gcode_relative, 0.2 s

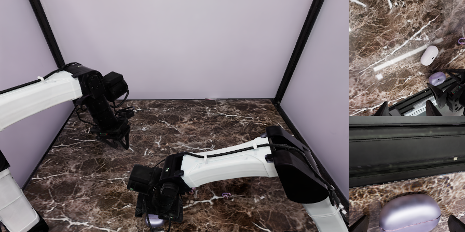R 87 74 24, 3 24 -97, 3 97 24, 91. L 240 190 180, -8 -24 -97, -32 -91 25, 44. Camera -179 13 651, 77 0 -64, 0 -100 -1

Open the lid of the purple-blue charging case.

T1 G91 G1 X0.1 Y-0.5 Z13.6 A0.3 B0.1 C0.0 S92.3
T2 G91 G1 X0.0 Y0.0 Z0.0 A0.0 B0.0 C0.0 S44.0
